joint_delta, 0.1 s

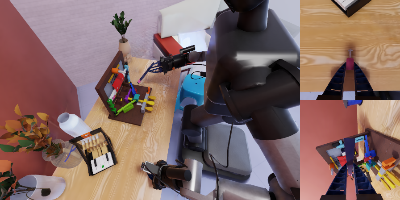R joints 27 -25 9 -126 -58 13 -28, 372 -177 206, 91 33 -25, -31 14 -94, 15. L joints 37 47 3 -115 40 33 87, 237 403 38, 57 -4 -82, -5 -100 1, 19. Camera 220 458 796, 13 -55 -83, -97 -22 -1

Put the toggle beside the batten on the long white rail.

R436491556549487447490485 L500500500500500500500481
